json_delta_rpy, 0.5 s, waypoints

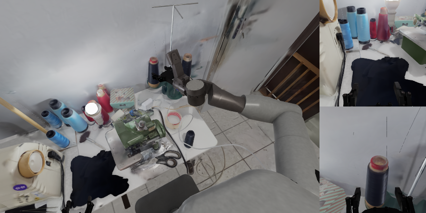R 623 -182 246, 93 15 -35, 15 -99 0, 69. L 265 341 107, 93 -25 -26, -26 -97 0, 70. Camera 123 65 815, 47 -23 -85, -44 -90 0

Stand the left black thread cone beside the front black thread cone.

{"right": {"position": {"x": 58.1, "y": 5.9, "z": -20.5}, "rotation": {"roll": -0.3, "pitch": -0.1, "yaw": -0.2}, "grip": 1.00}}
